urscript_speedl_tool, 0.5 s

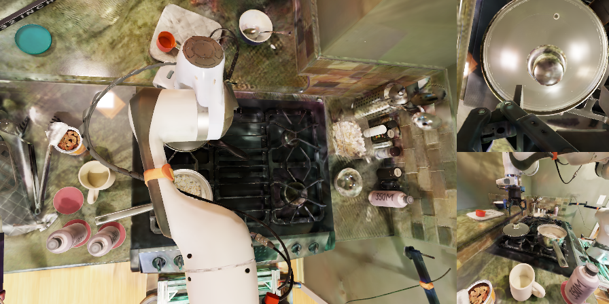R 43 723 210, 1 100 -2, 33 -2 -94, 80. Camera 929, 22 96 14, 97 -23 0

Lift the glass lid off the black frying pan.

speedl(in_tool([-0.001, 0.000, 0.066, 0.00, 0.00, -0.01]), a=5)
rq_move(29)
